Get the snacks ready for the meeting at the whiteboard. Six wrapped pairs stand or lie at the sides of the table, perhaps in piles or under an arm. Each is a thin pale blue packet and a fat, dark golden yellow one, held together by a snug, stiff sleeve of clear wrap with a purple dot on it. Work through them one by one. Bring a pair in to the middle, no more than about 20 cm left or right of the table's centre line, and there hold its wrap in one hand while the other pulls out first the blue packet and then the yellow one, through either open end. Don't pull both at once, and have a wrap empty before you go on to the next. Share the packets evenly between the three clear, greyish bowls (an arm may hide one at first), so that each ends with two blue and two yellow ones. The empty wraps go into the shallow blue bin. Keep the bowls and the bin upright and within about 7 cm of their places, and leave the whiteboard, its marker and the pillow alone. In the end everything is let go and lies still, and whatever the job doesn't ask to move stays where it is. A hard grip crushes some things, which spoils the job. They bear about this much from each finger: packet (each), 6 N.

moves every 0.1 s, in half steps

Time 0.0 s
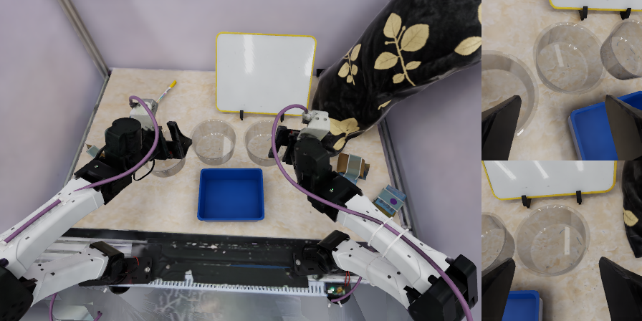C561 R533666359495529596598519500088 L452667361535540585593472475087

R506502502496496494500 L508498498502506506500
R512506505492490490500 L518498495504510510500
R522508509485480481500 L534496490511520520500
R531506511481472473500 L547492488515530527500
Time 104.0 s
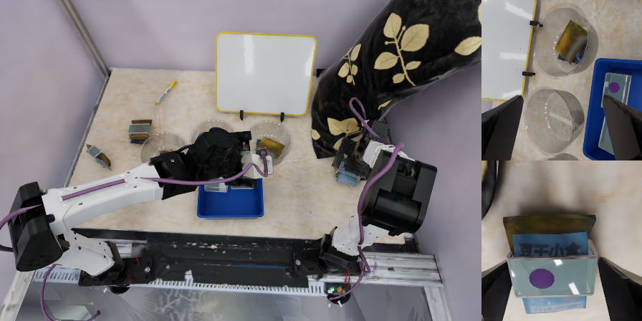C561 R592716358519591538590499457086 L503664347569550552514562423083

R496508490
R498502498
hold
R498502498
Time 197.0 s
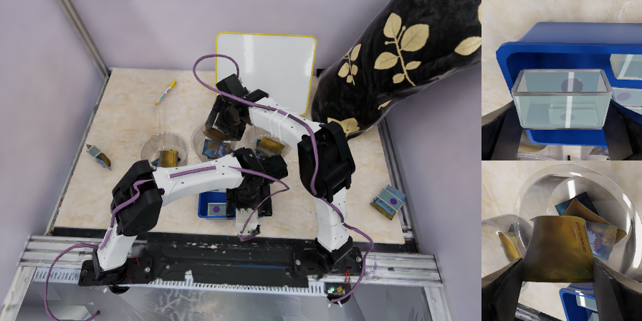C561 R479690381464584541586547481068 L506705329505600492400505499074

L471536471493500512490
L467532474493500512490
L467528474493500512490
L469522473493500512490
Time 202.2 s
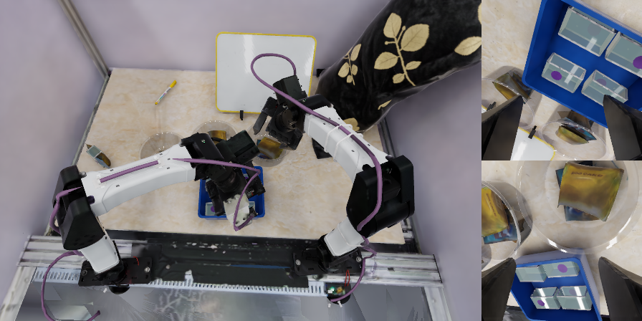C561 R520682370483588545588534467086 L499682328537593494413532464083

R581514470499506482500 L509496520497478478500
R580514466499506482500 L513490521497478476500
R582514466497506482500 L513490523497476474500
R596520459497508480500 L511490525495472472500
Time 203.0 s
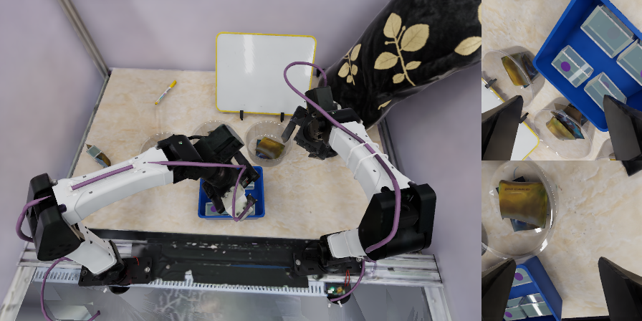C561 R544684363499588547587524458086 L498676331555583502431547445083

R578518462497506482500 L511490525497478476500
R576514462497506482500 L515486527497478476500
R578518460495506480500 L515486529497476474500
R592522456495508478500 L512486531497472472500
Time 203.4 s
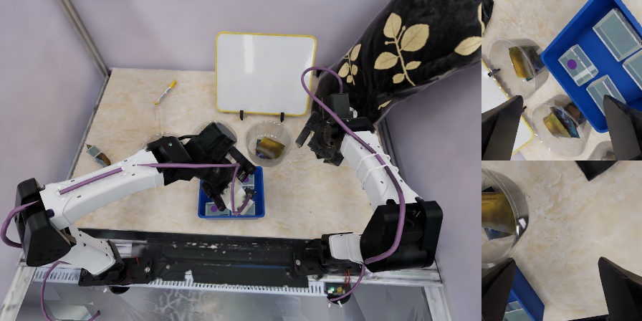C561 R554685360505588547587520454086 L498672332561579506440551438083

R576518464495506482500 L511490529497476476500
R574516464497506482500 L513484529499476474500
R574516464497504482500 L513484531499476472500
R590520458497508480500 L510486534499472470500
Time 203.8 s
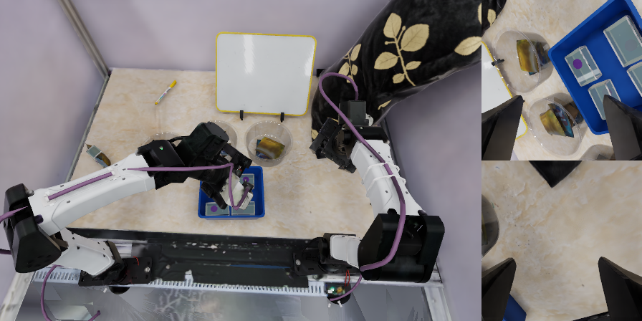C561 R567687355515588546584513448086 L497670334568572512454556431083

R573516469497506482500 L510488534499476476500
R573514473499506482500 L514482535501476474500
R573514473499504480500 L514482537501474472500
R586518466499508480500 L510484540501472470500
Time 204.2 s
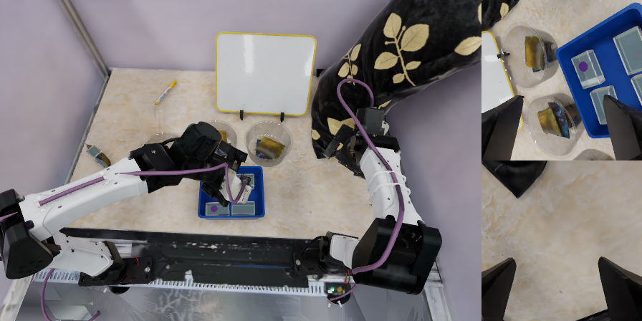C561 R578689351523587544582508443086 L497667335574565518466558426083

R571514471499506482500 L508486540501476476500
R571512473501504482500 L510484542503476476500
R573514473501504482500 L512484541503476476500
R586516466501506480500 L510490542503474476500
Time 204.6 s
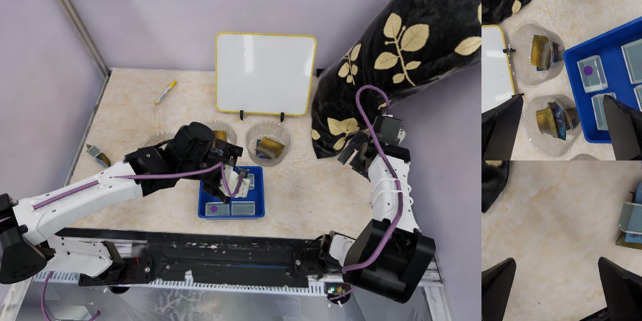C561 R590690346531585543578502438086 L497665336578559522478559422083

R567512473501504484500 L510490540505478480500
R563512475501502484500 L512492541505480482500
R563514473501502484500 L516494541505482484500
R573516467501504482500 L516498541505484486500
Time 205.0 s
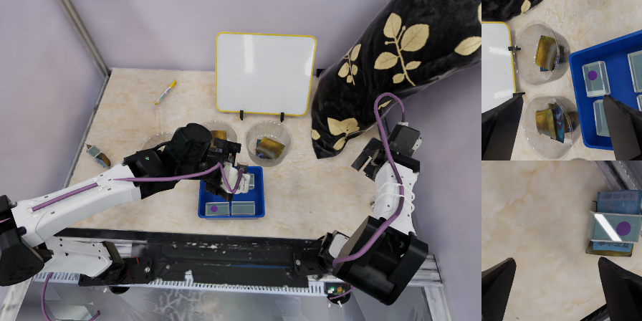C561 R601692341540582541574497433086 L498664337580554526486559421083

R563514471499504484500 L514502539505486488500
R551512478501500486500 L512506537506488492500
R543512484501498486500 L510508534506488494500
R539516482499498488500 L508510534506490496500
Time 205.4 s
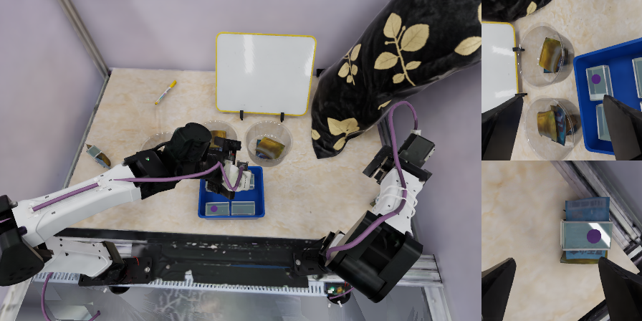C561 R609694337546580539571493430086 L498663338581552528489560421083

R535516482500500490500 L508510532506490496500
R529512487500498490500 L507512530504490496500
R520512491500498492500 L507512528504492498500
R514516493 L507510522502494498500
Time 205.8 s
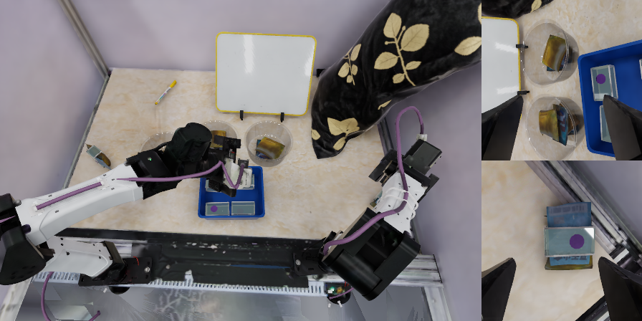C561 R613694335550578538570490429086 L499664341580551531492561421083

R510518494 L507506514
R512522493 L504500506
R512524491500498498500 L502496502
R512526491
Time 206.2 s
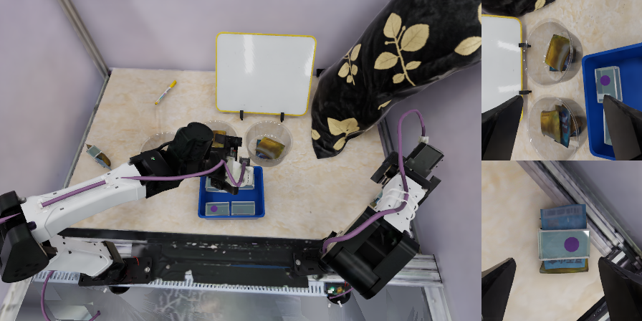C561 R615695334551577538569489429086 L499664342580550533494562422083

R508524496
R504518498
R500514500
R498514500
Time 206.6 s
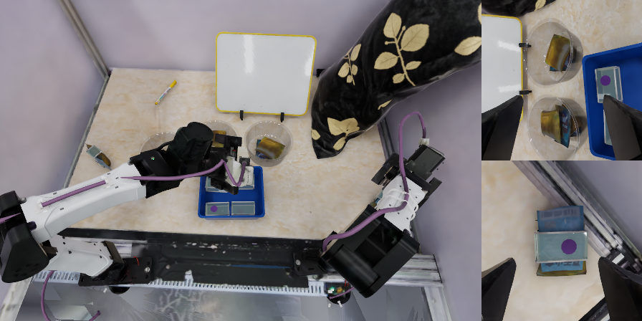C561 R616696333551577538569489429086 L499664342580549533494562422083

R498514498
R498514498
R498512498
R500508500
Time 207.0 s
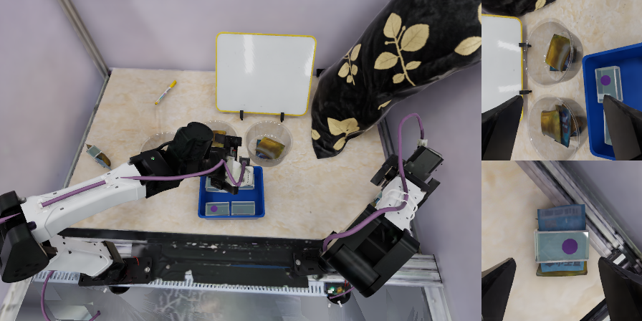C561 R616698333551577539570489430086 L499664343580549533494562422083

R500504500
hold
hold
hold
R512516495498502502500
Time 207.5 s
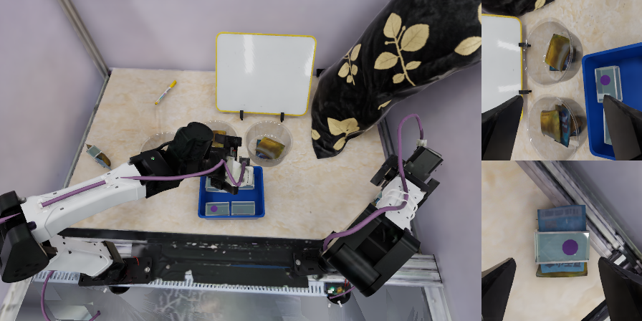C561 R616698333551577539570489430086 L499664342580550533494562421083

R524530493498502504500
R524544493498504508500
R514548497500502508500
R504542506502500506500
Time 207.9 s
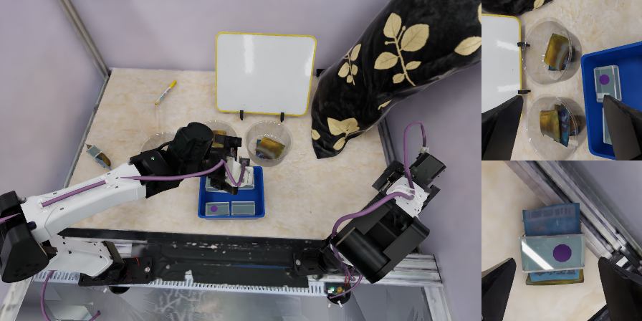C561 R618705331548580535569491428086 L499664342580550533494561421083

R502538508504498506500
R504534508
R504528506
R502522506
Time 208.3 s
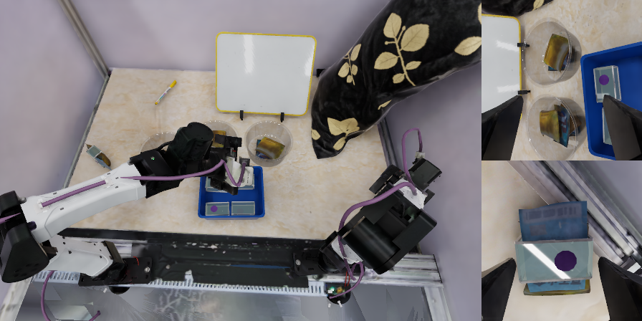C561 R618712331545582536569493428086 L499664342580550532494561421083

R502516506
R502514506
R502514504
R500512502
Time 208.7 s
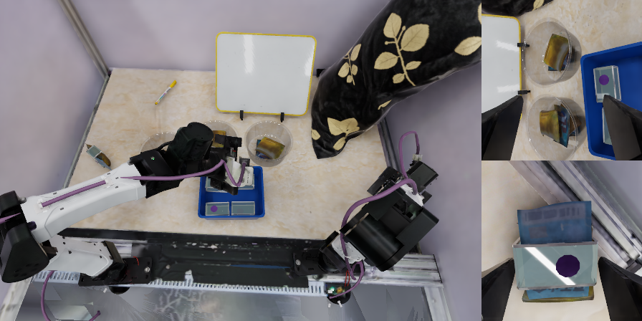C561 R618714331546581537569493428086 L499664342580550532494561421083

R502510502
R502510502
R502508504
R500504502
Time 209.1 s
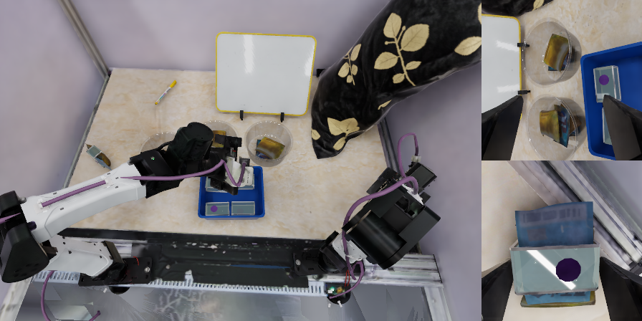C561 R618716331546581537569493428086 L499664342580550532494561421083

R500502502
hold
hold
R498502500500500500460
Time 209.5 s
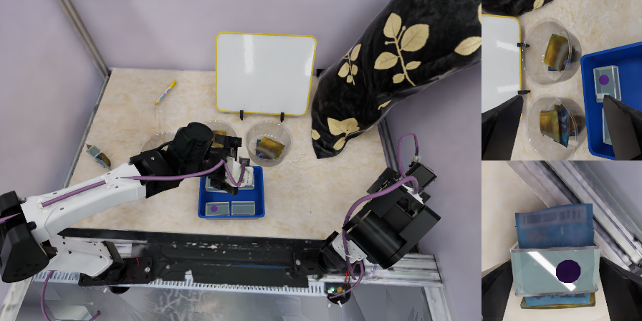C561 R619716331546580537569493428086 L499664342580550532494561421083

R498502500500500500460
R498502500500500500460
R498500500500500500460
R498490500500500502460
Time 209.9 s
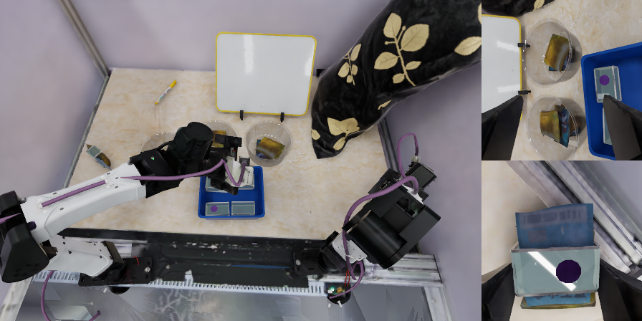C561 R619716331546580538569493428075 L499664342580550532494561421083

R498478500500500502460
R488458507502494500490
R481440513506486500490
R465428528512472495490
R462420546520460491490
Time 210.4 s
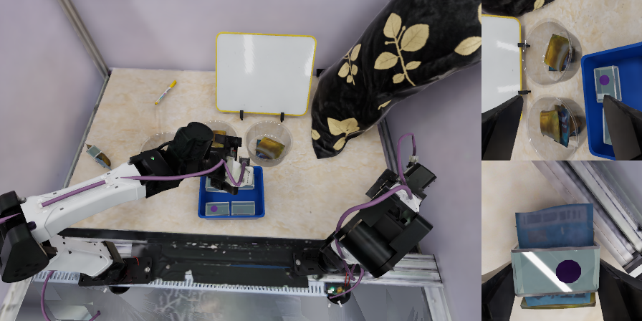C561 R614713330542581540573495432075 L499664342580550532494561421083

R455424560525450489490
R447436563527444489490
R443448559525444489490
R437458555525442489490
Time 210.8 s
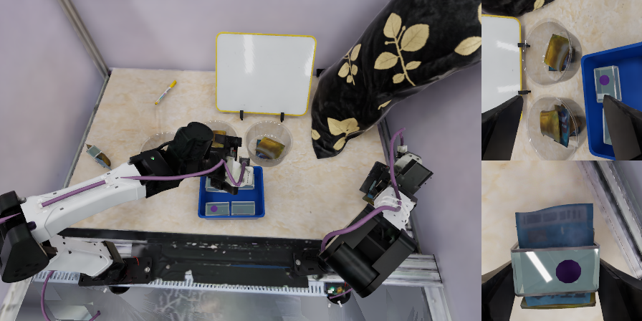C561 R607706337534575557587498451075 L499664342580550532494561421083

R434460553525442489490
R437456555529442489490
R437452557531442487490
R437448559533440486490
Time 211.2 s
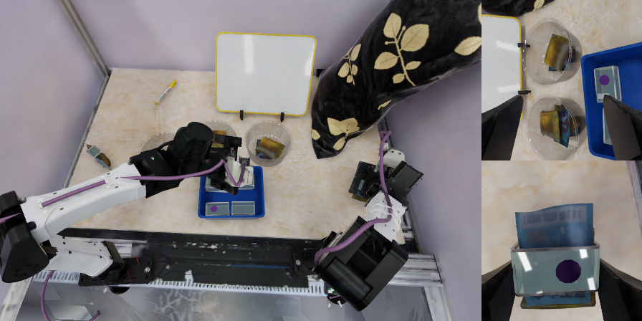C561 R597705341518570569597501474075 L499664342580550532494561421083

R437446561537440484490
R437444561539440484490
R435442559541440484490
R433438557541440484490
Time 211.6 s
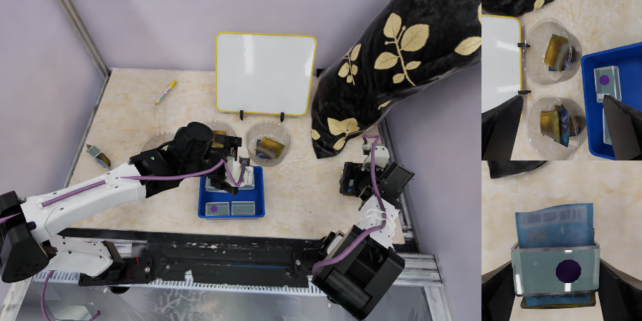C561 R589704345503563577600500496075 L499664342580550532494561421083

R431434555541440484490
R428434553543438484490
R426434550543438486490
R426436546543438486490
